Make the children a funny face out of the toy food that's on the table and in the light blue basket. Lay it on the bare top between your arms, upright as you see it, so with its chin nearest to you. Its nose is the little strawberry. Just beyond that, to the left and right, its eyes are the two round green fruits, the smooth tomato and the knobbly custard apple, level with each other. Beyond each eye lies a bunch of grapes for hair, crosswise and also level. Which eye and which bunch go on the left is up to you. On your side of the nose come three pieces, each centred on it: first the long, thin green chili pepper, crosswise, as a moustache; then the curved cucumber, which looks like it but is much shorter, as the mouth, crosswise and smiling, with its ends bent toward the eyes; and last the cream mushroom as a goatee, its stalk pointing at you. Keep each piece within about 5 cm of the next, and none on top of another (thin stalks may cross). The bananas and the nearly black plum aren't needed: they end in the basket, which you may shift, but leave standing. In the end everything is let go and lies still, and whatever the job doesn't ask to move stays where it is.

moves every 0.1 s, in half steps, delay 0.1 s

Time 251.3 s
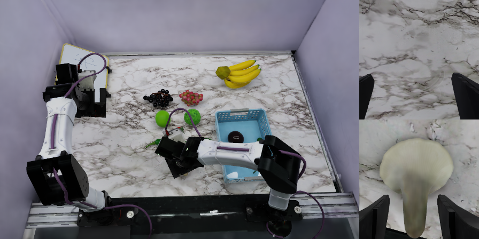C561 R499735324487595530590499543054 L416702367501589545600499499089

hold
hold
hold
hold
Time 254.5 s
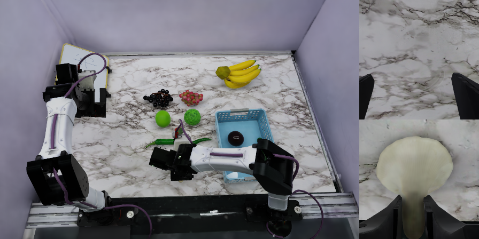C561 R497735318498594533600501504023 L416702367501589545600499499089

R503504496
R502502498
R502500500
hold
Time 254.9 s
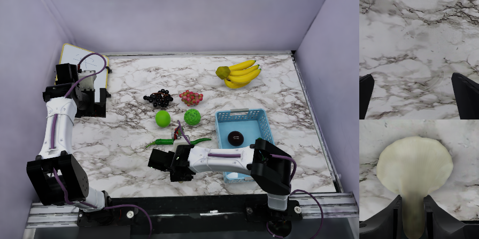C561 R497735317500594533600498504023 L416702367501589545600499499089

hold
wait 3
R500500500500500502531
R500500500500500502531
R500500500500500502529
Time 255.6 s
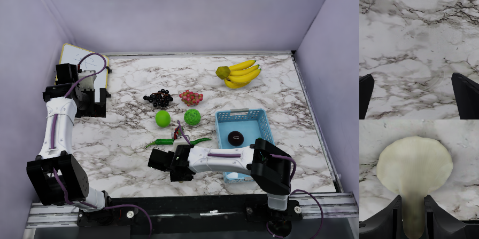C561 R498735317501594534600498504037 L416702367501589545600499499089

hold
hold
hold
hold
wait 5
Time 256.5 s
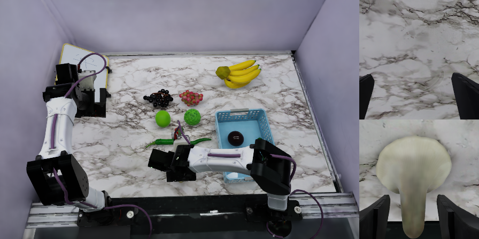C561 R498735317501594534600498504053 L416702367501589545600499499089

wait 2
R498496500
R498496500
R498496500
R496498499
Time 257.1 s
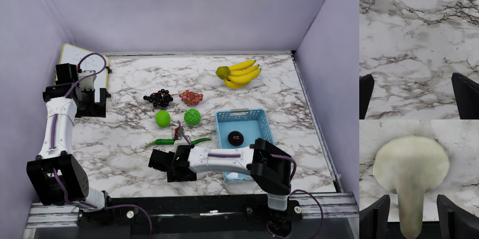C561 R498735317501594533600497504053 L416702367501589545600499499089

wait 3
R500486500
R500470500
R500442500
R498414502
R504402503500486502500
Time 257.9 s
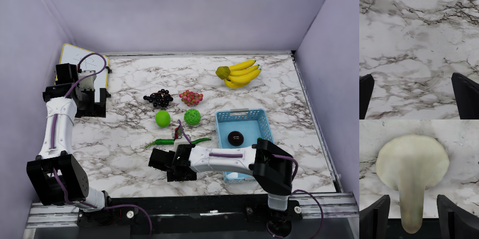C561 R498732317500594534600498504053 L416702367501589545600499499089

R516404502498472502500
R538422504494456499500
R548436503492446497500
R555452511492442497500
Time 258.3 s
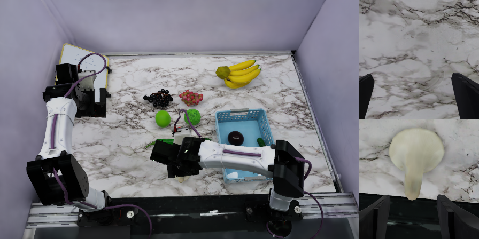C561 R500717318491594533598503518053 L416702367501589545600499499089

R566470508491438495500
R570486505489436494500
R566492506488434496500
R560492507490434498500
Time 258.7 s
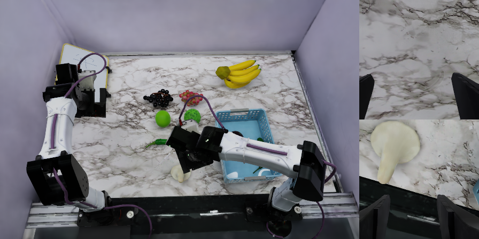C561 R511712321485595527591503541053 L416702367501589545600499499089

R555492509490432500500
R553492508491432503500
R553492508490432502500
R556492507490430500500
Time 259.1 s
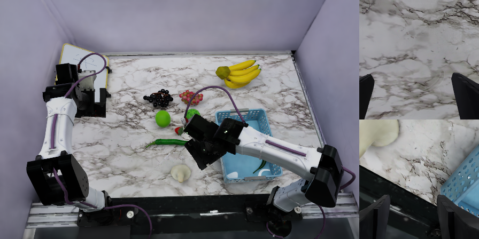C561 R520710324479596520580504560053 L416702367501589545600499499089

R556490505488430500500
R561494501486430498500
R563494498486430498500
R563494496486428498500
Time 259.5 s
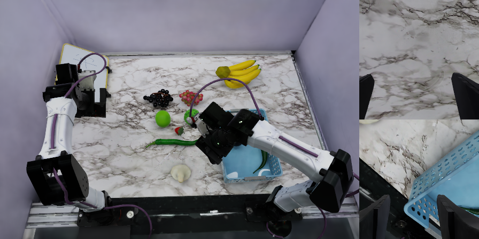C561 R530708328475596511558506581053 L416702367501589545600499499089

R563490496486428498500
R561488495484428500500
R559484499484430500500
R556478503486430502500
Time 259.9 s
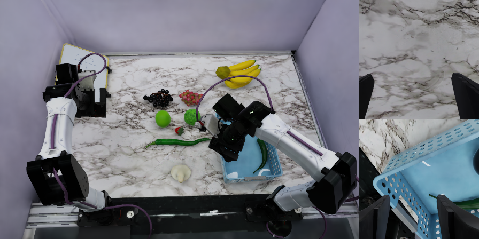C561 R542707329477597499534509593053 L416702367501589545600499499089

R554478504486430502500
R554484502490430502500
R554486502491430503500
R554490502497430504500
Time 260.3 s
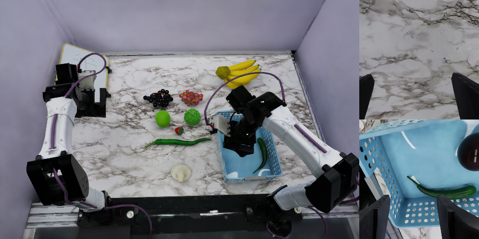C561 R552705333479598492508510599053 L416702367501589545600499499089

R554488504501432506500
R554492504506434503500
R556498503508434501500
R559512499503434494500
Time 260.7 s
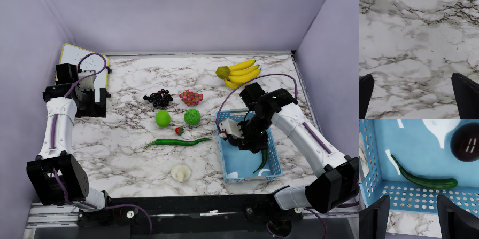C561 R560703335480598492484505599053 L416702367501589545600499499089

R562528493496434487500
R554554488484448485500
R545566485476460486500
R537570483473472490500
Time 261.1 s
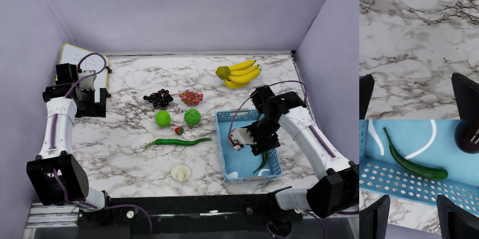C561 R568707335487599489460505592053 L416702367501589545600499499089

R524556491477480492500
R513550494482486497500
R505542495486492498500
R503542490486494500500
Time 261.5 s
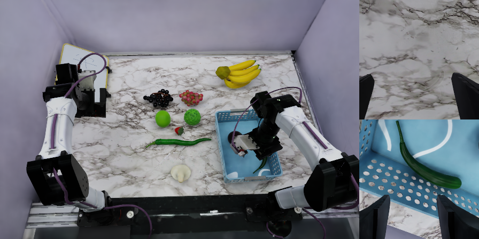C561 R573714334493598481453514587053 L416702367501589545600499499089

R502538490486496500500
R501534492486498500500
R501530492486498500500
R502530490486498500500
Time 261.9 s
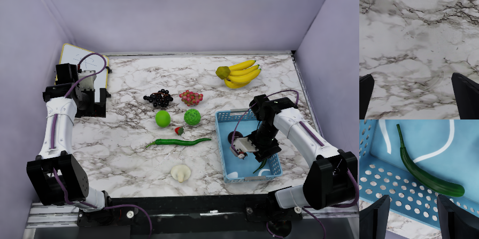C561 R573719333494597479452516586053 L416702367501589545600499499089

R502530488486498500500
R502528486486498500500
R500522488488498500500
R500516490488498500500
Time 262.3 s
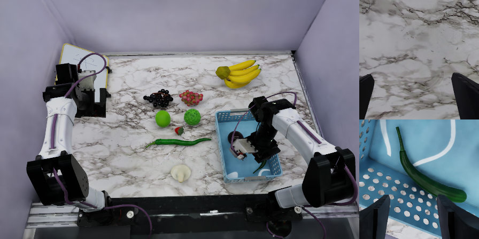C561 R573721333494597477452517586053 L416702367501589545600499499089

R500512490488498500500
R500510490488498500500
R500510490488498500500
R500510490488498500500
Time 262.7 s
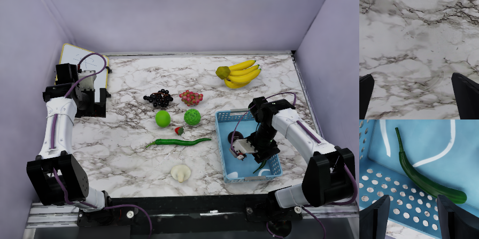C561 R573722333494597477452517586053 L416702367501589545600499499089

R500508490490498500500
R500504490492500501500
R499498492
R499498492
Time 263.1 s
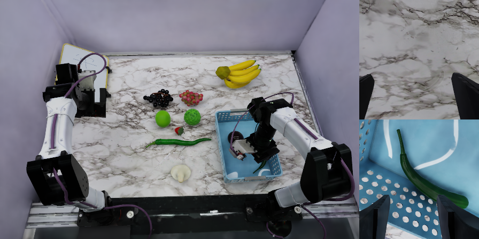C561 R573723333495596474451520585053 L416702367501589545600499499089

R499498492
R497498493
R497498495
R496498497
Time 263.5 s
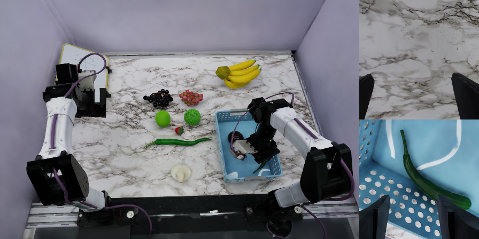C561 R574723332495596472452522585053 L416702367501589545600499499089

hold
hold
hold
hold
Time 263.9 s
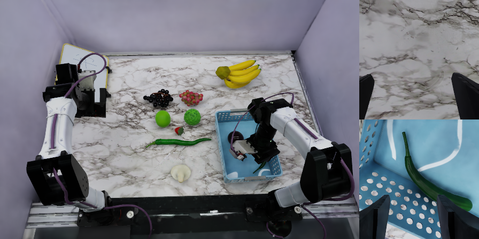C561 R574723332494596472452522585053 L416702367501589545600499499089

hold
R516522488495494495460
R530544474487490490460
R533546473487488490462
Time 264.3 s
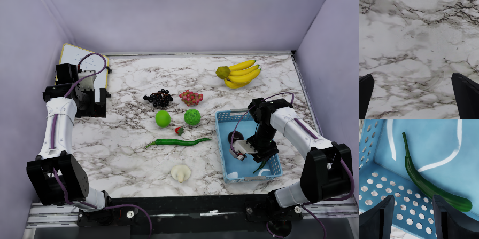C561 R574724331494595470451523584030 L416702367501589545600499499089

R536552475488486486490
R535550485492484485495
R530552488496486487500
R528550490500490490500
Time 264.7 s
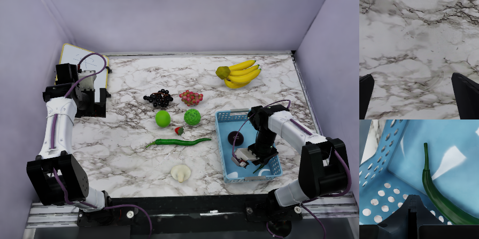C561 R578731324500592460449535579001 L416702367501589545600499499089

R521546497505492493500
R516544502507494493500
R511532506507494495500
R511522510507494495500
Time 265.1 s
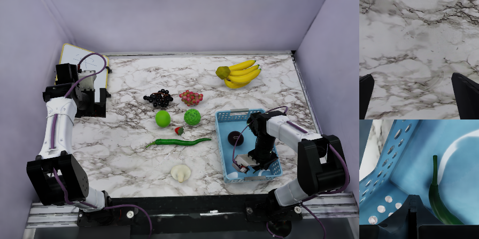C561 R579736322502591459448536578001 L416702367501589545600499499089

R508514511507496495500
R507510509507496497500
R498508510506500499500
R492508513508502503500
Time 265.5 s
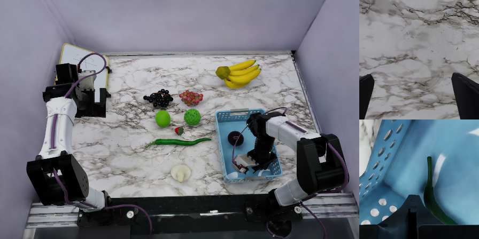C561 R579738323501592461448534578001 L416702367501589545600499499089

R481508519511506508500
R470506526512512512500
R457506532516516517500
R445504540519520521500
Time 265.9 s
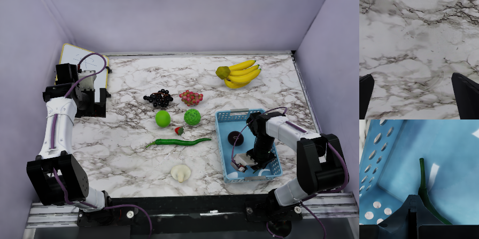C561 R577738324498593462449531580001 L416702367501589545600499499089

R438502547525520524500
R431500554526522526500
R428498558530520529505
R428498562532520529505
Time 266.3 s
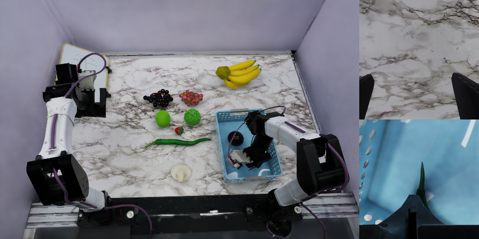C561 R572739326488593466455525586001 L416702367501589545600499499089

R434496561530516527500
R443498556529514525500
R456498546524510518500
R466498539520506515500
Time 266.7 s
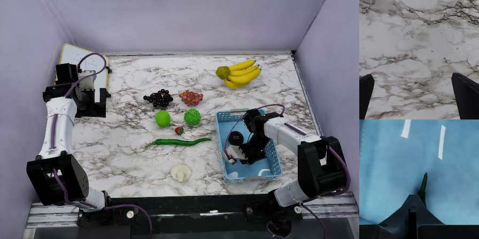C561 R565739330478594475461515591001 L416702367501589545600499499089

R475484533517502511500
R482470528515500508500
R495450532520498503500
R509430534525496498500
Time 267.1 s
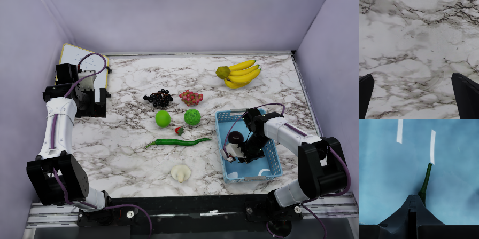C561 R564738332476594477462512592001 L416702367501589545600499499089

R519440531523496493500
R529458525518496491500
R531478519512496488500
R531486521510496487500
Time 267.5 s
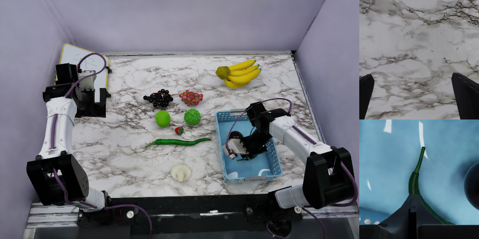C561 R564731335476596485461505592001 L416702367501589545600499499089

R527486524512496490500
R526486528514496490500
R526486526513496492500
R522486526513496492500
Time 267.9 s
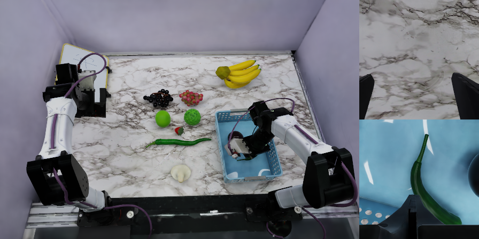C561 R568730336479597486460505592001 L416702367501589545600499499089

R517486523513496494500
R513488522511496494500
R509488520511496494500
R509488520511498494500
